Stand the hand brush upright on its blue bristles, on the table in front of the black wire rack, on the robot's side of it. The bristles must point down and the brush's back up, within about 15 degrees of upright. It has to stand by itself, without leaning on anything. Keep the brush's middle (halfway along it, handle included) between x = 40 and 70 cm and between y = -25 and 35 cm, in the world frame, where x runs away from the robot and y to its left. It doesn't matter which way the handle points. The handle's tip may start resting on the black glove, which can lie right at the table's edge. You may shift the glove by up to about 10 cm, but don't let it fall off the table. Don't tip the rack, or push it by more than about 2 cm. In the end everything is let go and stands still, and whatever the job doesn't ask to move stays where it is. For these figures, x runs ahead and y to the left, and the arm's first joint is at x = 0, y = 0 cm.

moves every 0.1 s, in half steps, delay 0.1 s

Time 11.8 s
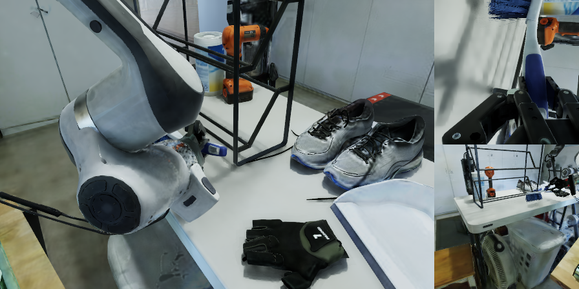C532 R491587386524535590506407535027e399473333

R492500492524500461490
R500512492515502475490
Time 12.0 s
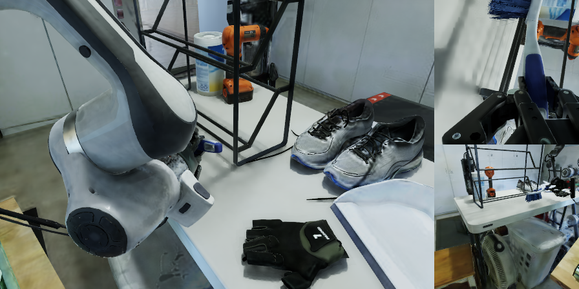C532 R490585385526525593494404528027e401473333

R504516494509502484490
R506512496507502486490
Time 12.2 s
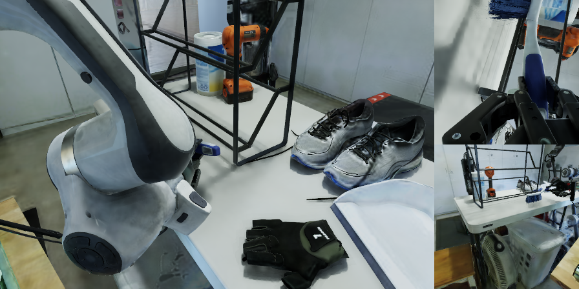C532 R489587385527521594489404525027e404474333

R508508496506502488490
R508508494506502488490
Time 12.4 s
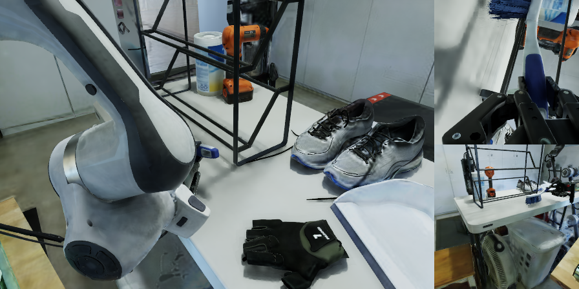C532 R488589385527520594487404524027e406475333

R510504492504502490490
R512502492504502492490
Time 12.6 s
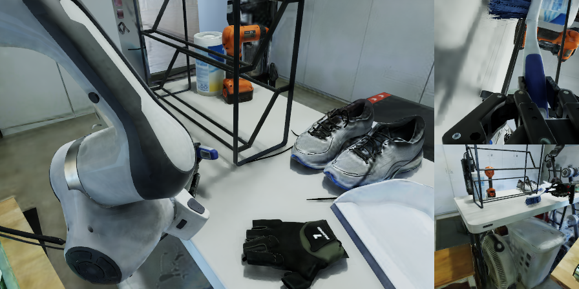C532 R488590386527518595486404523027e407476334

R514496493504502494490
R514496493502502494490
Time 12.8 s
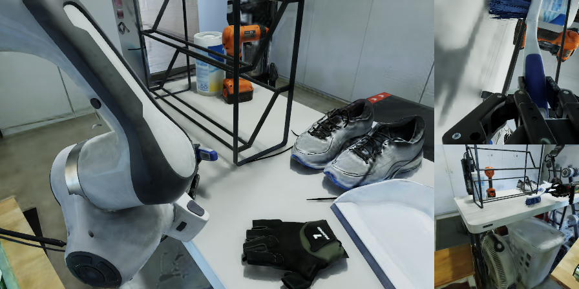C532 R488590386527517595485404522027e408476334

R514496493502504494490
R514494493502504496490
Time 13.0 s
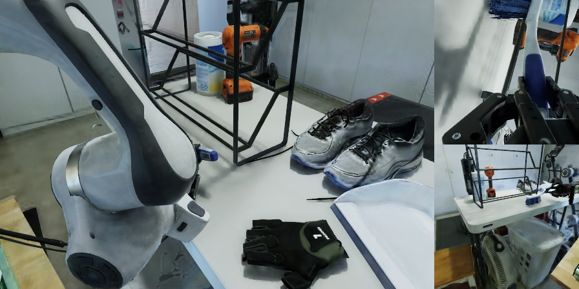C532 R488590385527517595485404522027e409477334

R510496492
R506496496
